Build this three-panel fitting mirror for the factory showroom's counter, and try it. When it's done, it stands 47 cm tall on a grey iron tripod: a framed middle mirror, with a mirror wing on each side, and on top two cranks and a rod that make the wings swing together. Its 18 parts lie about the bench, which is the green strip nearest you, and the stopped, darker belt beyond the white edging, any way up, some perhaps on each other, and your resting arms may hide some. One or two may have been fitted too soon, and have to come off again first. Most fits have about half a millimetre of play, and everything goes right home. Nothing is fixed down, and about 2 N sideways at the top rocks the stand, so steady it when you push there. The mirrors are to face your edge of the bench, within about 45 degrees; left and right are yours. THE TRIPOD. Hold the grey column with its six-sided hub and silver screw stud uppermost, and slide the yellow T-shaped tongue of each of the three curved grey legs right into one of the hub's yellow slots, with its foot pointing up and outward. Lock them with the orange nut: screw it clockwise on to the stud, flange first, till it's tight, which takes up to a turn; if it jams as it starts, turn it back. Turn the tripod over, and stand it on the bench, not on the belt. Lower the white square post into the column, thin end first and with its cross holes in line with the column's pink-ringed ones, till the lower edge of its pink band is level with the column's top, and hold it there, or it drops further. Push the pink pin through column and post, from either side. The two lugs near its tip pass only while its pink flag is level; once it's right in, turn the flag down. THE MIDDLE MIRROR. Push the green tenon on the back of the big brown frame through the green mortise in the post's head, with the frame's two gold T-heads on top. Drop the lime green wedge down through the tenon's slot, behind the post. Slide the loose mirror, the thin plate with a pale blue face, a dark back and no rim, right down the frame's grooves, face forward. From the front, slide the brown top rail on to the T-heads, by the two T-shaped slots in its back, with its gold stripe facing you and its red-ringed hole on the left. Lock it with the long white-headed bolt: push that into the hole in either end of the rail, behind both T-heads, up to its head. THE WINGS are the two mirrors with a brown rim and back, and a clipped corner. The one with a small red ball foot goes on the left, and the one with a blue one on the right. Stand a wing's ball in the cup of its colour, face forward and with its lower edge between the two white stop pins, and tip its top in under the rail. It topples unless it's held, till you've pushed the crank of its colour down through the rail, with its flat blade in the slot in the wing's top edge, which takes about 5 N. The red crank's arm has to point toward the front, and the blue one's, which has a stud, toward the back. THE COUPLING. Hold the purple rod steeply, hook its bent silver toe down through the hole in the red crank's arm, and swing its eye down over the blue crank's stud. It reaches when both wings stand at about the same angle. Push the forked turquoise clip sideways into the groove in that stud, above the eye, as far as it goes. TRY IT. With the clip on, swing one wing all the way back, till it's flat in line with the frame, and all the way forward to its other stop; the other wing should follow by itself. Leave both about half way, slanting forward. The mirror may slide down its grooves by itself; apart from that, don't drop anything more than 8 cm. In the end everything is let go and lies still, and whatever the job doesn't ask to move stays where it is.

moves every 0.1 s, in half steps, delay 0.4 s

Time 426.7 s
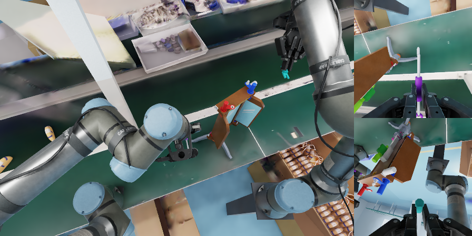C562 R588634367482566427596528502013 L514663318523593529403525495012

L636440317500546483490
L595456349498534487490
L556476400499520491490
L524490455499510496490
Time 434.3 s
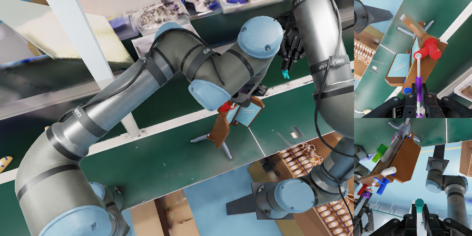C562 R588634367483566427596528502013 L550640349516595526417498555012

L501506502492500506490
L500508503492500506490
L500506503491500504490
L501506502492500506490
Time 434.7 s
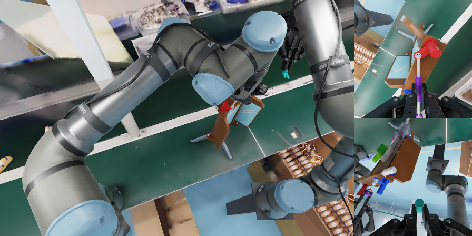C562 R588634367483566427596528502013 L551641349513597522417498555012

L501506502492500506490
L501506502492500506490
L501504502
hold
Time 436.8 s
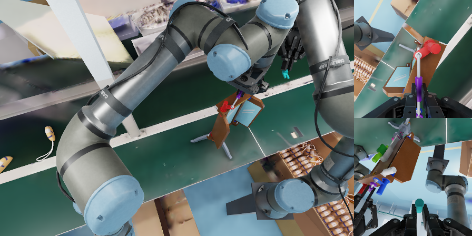C562 R588634367483566427596528502013 L551644349502600505417499555012

hold
hold
hold
hold
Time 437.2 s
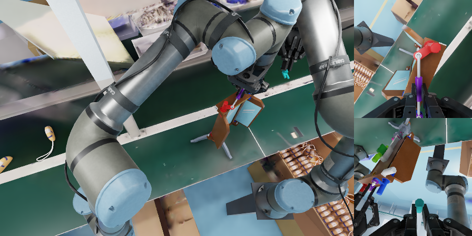C562 R588634367483566427596528502013 L551645349498600501417498556012

L500500500500500500514
L500500500500500500514
L500500500500500500514
L500500500500500500507
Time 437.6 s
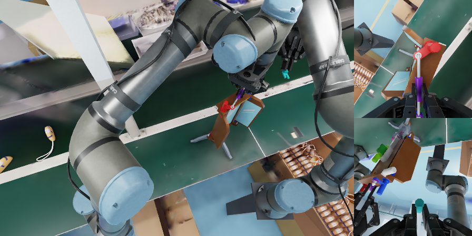C562 R588634367483566427596528502013 L551645349498600500417498556012

hold
hold
hold
hold
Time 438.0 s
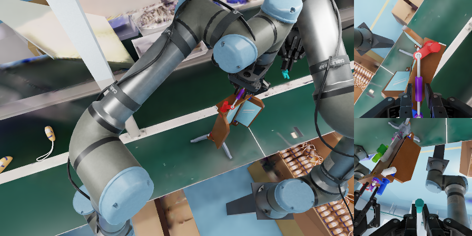C562 R588634367483566427596528502013 L551645349498600500417498556026

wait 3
L500488500
L500476500
L501466502
L503470500
L503476500500500500540
L500482500500500500540
L500490500500500500540
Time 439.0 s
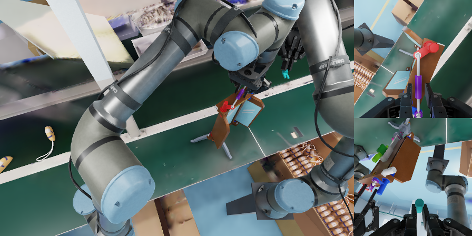C562 R588634367483566427596528502013 L551642349498600500417498556026

L500496500500500500540
L500500500500500500538
L500498500500500500526
L500498500500500500515
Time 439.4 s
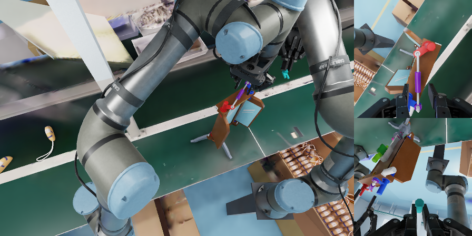C562 R588634367483566427596528502013 L551638349498600500417498556050

hold
L500500500
hold
hold
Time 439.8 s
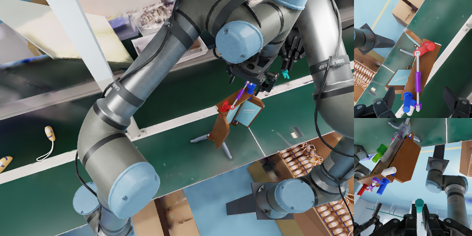C562 R588634367483566427596528502013 L551638350498600500417498556088

L498500507505498496500
L495498516511498495500
L488494528519498491500
L483488535525498490500
L478490538529498489500
L471488538532496486500
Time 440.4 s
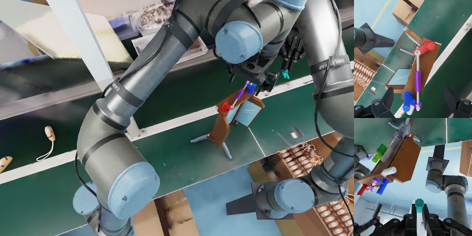C562 R588634367483566427596528502013 L551638351500600502416498555088

L465488538534496485500
L458486533537494483500
L451488528538494485500
L445488523538492485500
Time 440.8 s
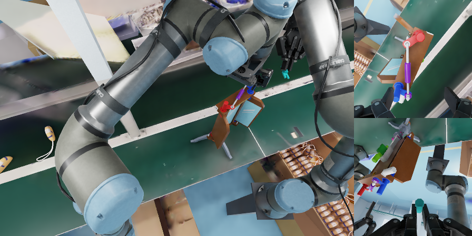C562 R588634367483566427596528502013 L548637357506598519416495553088

L441490518535492484500
L441492511534492485500
L439494505529492486500
L444496501526492488500
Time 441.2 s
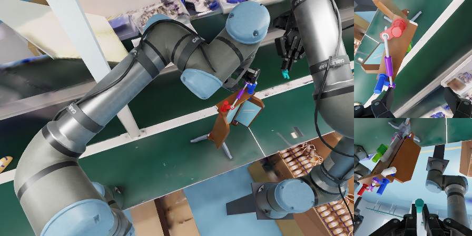C562 R588634367483566427596528502013 L540635363514590541413492549088

L450496499522492489500
L463498497517494493500
L475498496509496496500
L489500498
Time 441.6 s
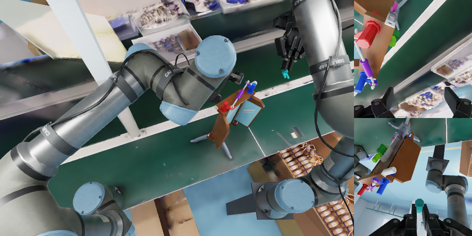C562 R588634367483566427596528502013 L529634365520579558410491542088

L496500498
hold
L499500498
hold
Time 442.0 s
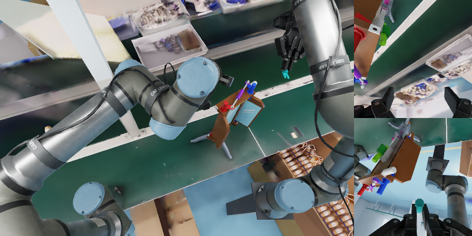C562 R588634367483566427596528502013 L524634364520574565408491539088

hold
L461526504495492511500
L389576504484480529500
L355594502480476537500
L403562499488484524500
L469518498496496508500
hold
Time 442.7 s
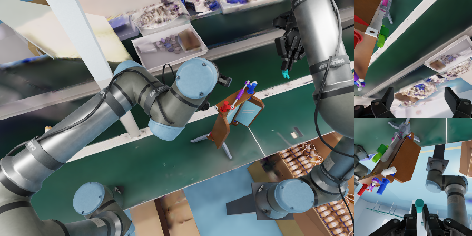C562 R588634367483566427596528502013 L518639365512577563407486535088

hold
hold
hold
R473516527507492500490
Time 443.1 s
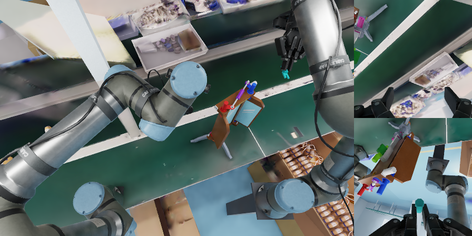C562 R588634367483566427596528502013 L505647364500581559407478530088

R410552588520472497490
R341584635532454496490
R337582623530456498490
R406546564517476500490
R473514517504492499490
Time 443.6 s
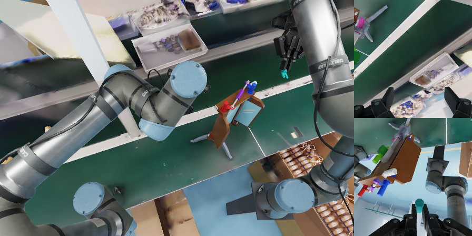C562 R584637372486569429596527508013 L505647364500581559407478530088

hold
hold
hold
hold
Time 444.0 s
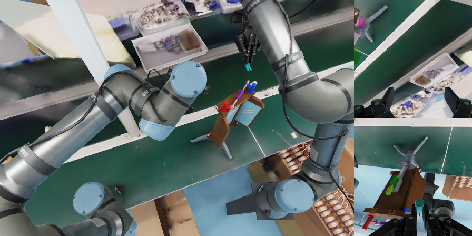C562 R563647387500578438592524530013 L505647364500581559407478530088

R482494479501492492490
R450476435500474473490
R425458394503458456490
R435456401504460458490
R467474445504478478490
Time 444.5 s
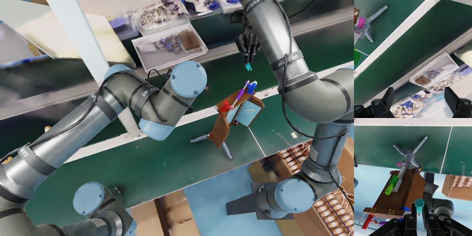C562 R563647387502578438592523531013 L505647364500581559407478530088

R494490485501494494490
hold
hold
hold
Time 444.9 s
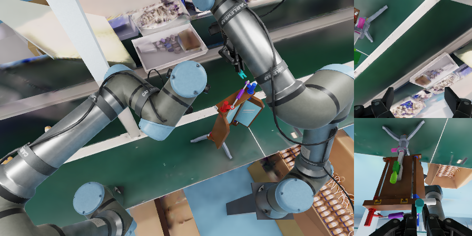C562 R552641371533575442586501551013 L505647364500581559407478530088

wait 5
L520490500506496491500
L562464500516488468500
L601442493526480447500
L593444489522482449500
L552472490512490472500
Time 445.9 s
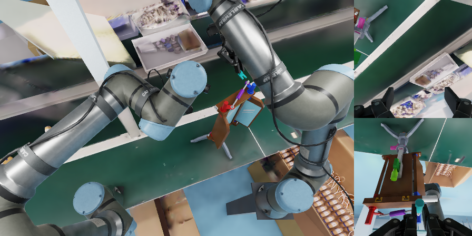C562 R552640371533575442586502551013 L506647364501581559407479530088

L513494498502498493500
hold
hold
hold
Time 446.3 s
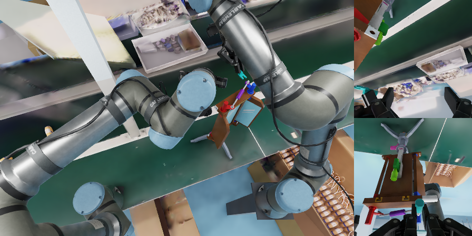C562 R552640371533575442586502551013 L521637363515570570402502519088

hold
R500500497
R504500495
R502502493
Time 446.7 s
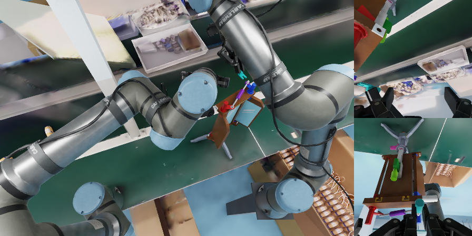C562 R552640371532575442586502551013 L521638363515570569402502519088

R504502495
R502502496498500501490
R502502496
R502502496
R502502496
R502502496498502501490
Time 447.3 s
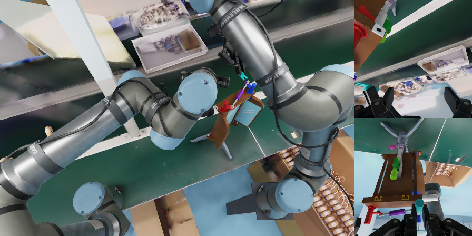C562 R553640370532575442586502551013 L521638363515570569402502519088

R502502496
R504502495
R504502495
R502502496
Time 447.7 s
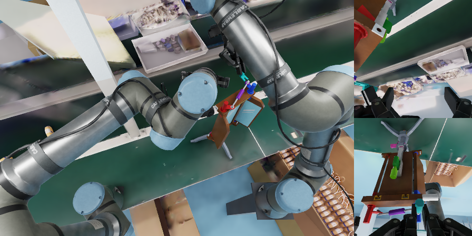C562 R553640369532575442586503551013 L521638363515570569402502519088

R502502496
R502500499
hold
hold
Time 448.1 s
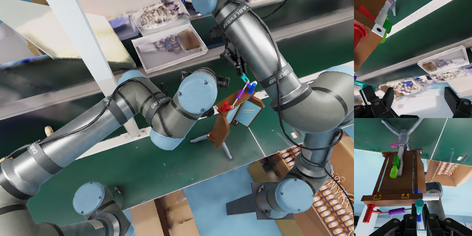C562 R554641368531574441587503550013 L521638363515570569402502519088

hold
hold
hold
R498504501
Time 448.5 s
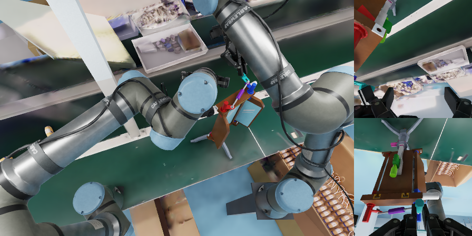C562 R554640368531575441587504550013 L521638363515570569402502519088

hold
hold
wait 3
R500500497
R502500496
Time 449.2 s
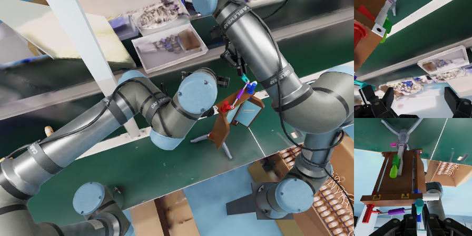C562 R554641368531574441587503550013 L521638363515570569402502519088

R504500492
R504498492
R504498492
R502498493
R502498496
R502498496
R502498496
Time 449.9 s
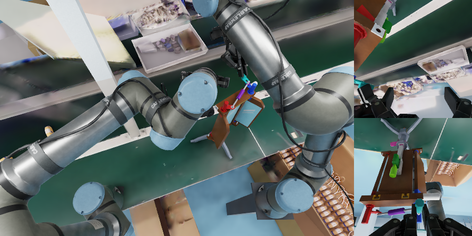C562 R555641367531574441587503550013 L521638363515570569402502519088

R502498493
R502498493
R504498492
R502500493
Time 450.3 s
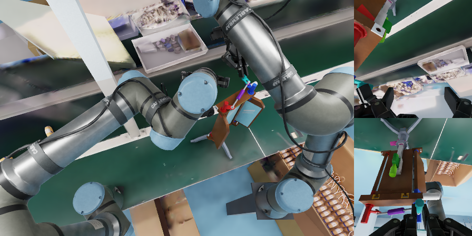C562 R555641367531574441587503550013 L521638363515570569402502519088

R502500493
R502500496
R502498496
hold
